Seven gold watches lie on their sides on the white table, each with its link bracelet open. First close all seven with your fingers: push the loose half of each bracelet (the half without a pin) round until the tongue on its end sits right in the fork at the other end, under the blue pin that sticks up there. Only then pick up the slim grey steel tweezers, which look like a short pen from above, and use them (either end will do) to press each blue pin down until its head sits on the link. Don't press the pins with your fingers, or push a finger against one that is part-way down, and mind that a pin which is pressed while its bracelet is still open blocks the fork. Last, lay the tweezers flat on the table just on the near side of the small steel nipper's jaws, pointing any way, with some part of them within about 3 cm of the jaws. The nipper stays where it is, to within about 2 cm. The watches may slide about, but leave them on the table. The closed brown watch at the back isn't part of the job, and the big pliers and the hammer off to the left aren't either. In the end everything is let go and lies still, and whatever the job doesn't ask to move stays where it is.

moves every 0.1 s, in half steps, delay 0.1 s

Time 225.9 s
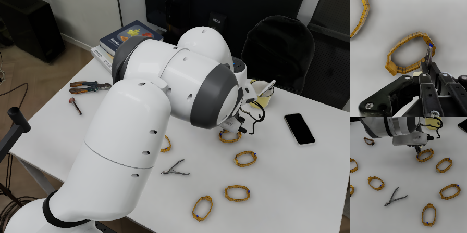C552 R552730420508599510415501553010e503587341

R492490498
R493492497
R495492496
R498494497
R499496496
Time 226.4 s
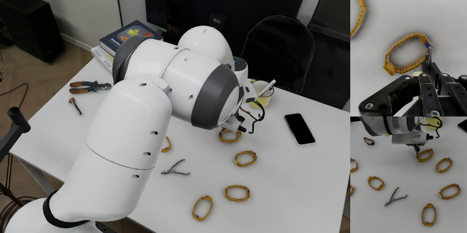C552 R551729420506599509415500553010e504587341

R498498494
R497500495
R497500495
R498500497
hold
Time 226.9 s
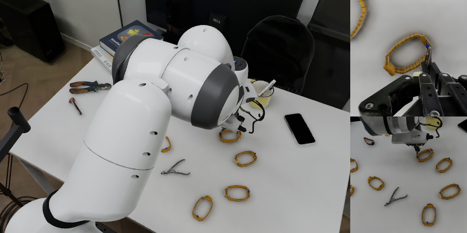C552 R551728420506599509415500553010e503586340

hold
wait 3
R499504498
R497506495
R498510497
R499514498
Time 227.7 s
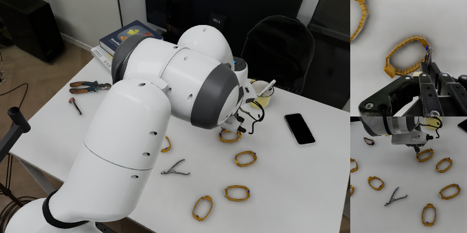C552 R550729419506599509415500553010e503586340

R501514502
R502514503
R503516505
R504518507
R504520507
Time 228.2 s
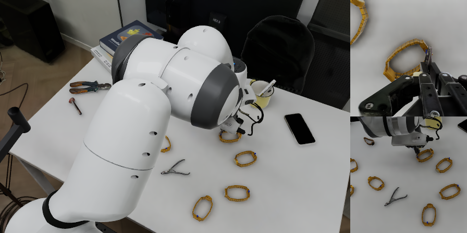C552 R550730418505600508415500553010e503586340

R506524508
R506528508
R507532510
R507530510
R508528512
R509524513
R509520513
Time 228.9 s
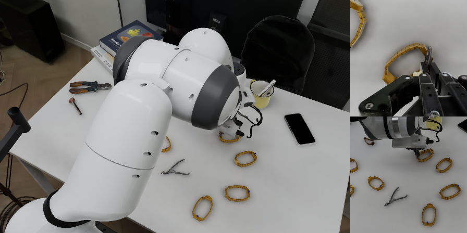C552 R549732417505600508415500553010e504587341

R510518515
R510518515
R510518515
R509516513
R508514512
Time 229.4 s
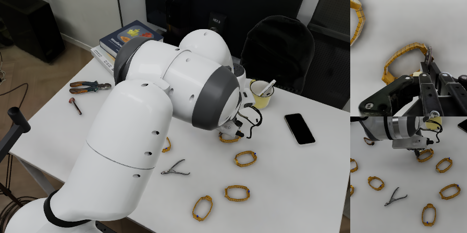C552 R549733418505599509415500553010e504588341

R507510507
R505504504
hold
hold
hold
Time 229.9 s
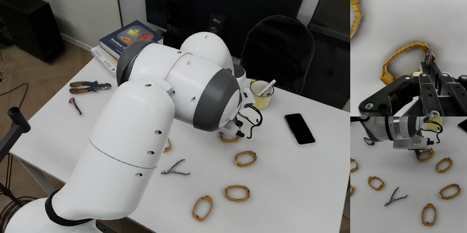C552 R550734420506599510415500553010e505590342

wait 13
R496478498
R496458498
R514446486500504500491
R531436470500510500491
R551446450498514501491
R562458435499516503491
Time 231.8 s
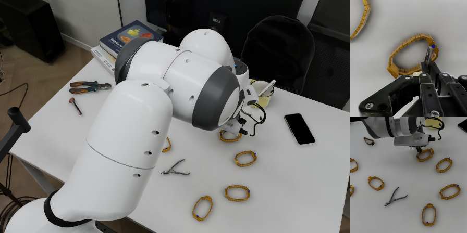C552 R554730419508599510416501554010e505588341

R559470437501516504491
R559478437501516504491
R560482439501514504491
R551484447501512504491
R548484449502512503491
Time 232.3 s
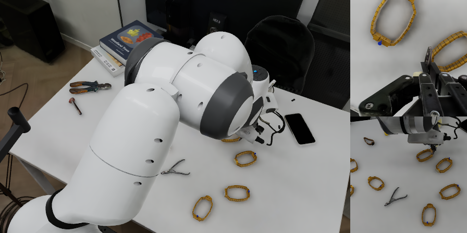C552 R568727408510599509421502562010e509585336

R541486456502512503491
R533486463503510505491
R524488475503508505491
R520490480502508503491
R514492486502508503491
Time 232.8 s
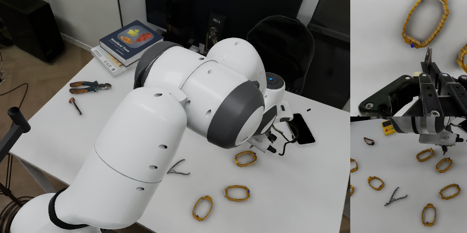C552 R577727401510599508426502567010e513585333

R511494488504508502491
R512496489504510502491
R511496491504508502491
R509500492504508502491
R510506493504506502491
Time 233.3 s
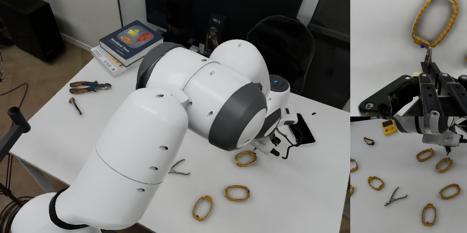C552 R580727398510599508428502569010e513585332

R508508494504506502491
R508508497504504502491
R506504501504504502491
R505502504
R504500507
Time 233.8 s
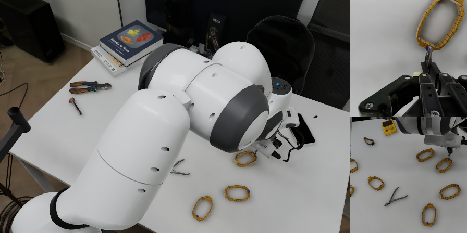C552 R580728397510599508428502570010e514586332

R504500507
R504500507
R503500508
R503500508
R500500507
